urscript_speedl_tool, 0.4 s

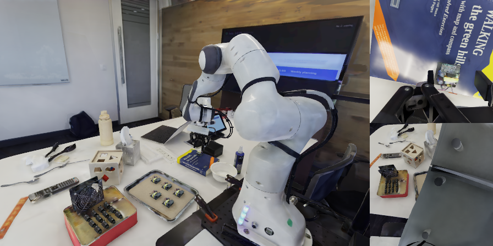R 125 560 1060, -1 100 -1, -91 -1 40, 57. Camera 664, 2 35 94, 100 -6 0

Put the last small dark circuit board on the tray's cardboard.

speedl(in_tool([-0.025, -0.009, 0.009, -0.01, 0.00, 0.26]), a=5)
rq_move(89)
